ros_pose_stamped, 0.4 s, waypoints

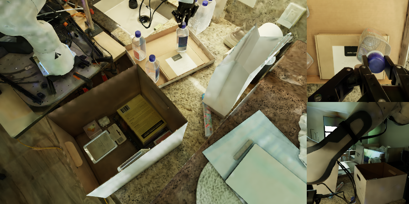R 332 529 203, 0 0 -100, 30 95 -1, 31. Camera 756 -140 883, -31 33 -89, 74 68 -1
pose: {position: {x: 0.3323, y: 0.5293, z: 0.2032}, orientation: {x: -0.153, y: -0.988, z: 0.002, w: 0.002}}
gripper: {position: 0.0306}

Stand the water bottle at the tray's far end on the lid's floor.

pose: {position: {x: 0.3159, y: 0.5166, z: 0.2228}, orientation: {x: -0.153, y: -0.988, z: 0.002, w: 0.002}}
gripper: {position: 0.0149}
